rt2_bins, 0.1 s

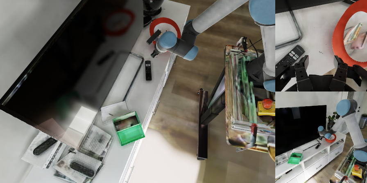R 577 -138 328, 10 -48 -87, -66 -69 30, 55. Camera 644 595 1215, 4 -45 -89, -100 -6 -2

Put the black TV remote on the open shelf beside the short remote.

0 133 142 122 119 115 111 90
